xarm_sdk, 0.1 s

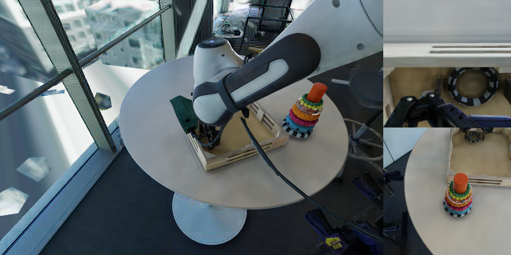R 647 252 10, 0 -1 -100, 99 -15 0, 77. Camera 271 523 549, 60 -34 -72, -48 -88 1
arm.set_servo_cartesian([647.4, 251.8, 9.8, 180.0, 0.8, 81.4])
arm.set_gripper_position(744)

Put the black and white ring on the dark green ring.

arm.set_servo_cartesian([647.7, 251.9, 10.1, 179.9, 0.8, 81.4])
arm.set_gripper_position(754)
